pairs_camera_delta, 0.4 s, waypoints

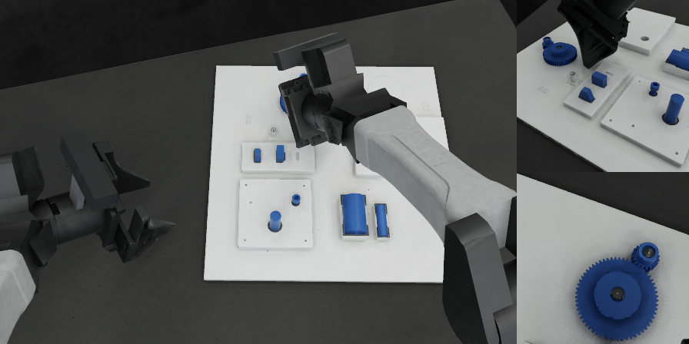R 80 -68 857, -24 -20 95, 92 -34 16, 32. L -144 48 725, 78 -25 57, 53 76 -38, 73. Camera 763, -1 -44 -90

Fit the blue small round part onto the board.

R: position x=+0 y=+0 z=+0 grip=-19 | L: position x=+0 y=+0 z=+0
